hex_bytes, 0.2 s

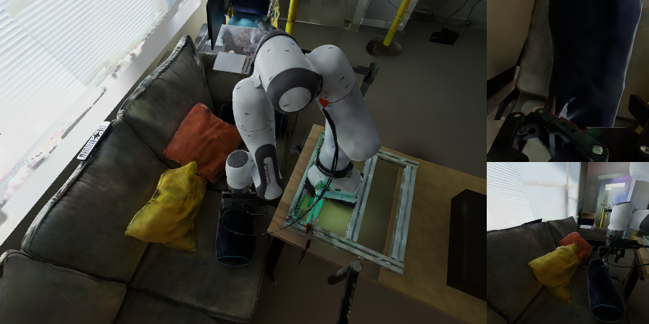R -24 1037 469, 0 100 -2, -100 0 0, 90. Camera 1448, -1 83 55, 100 1 0

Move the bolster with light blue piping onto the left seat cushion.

82E8078498007FE838000
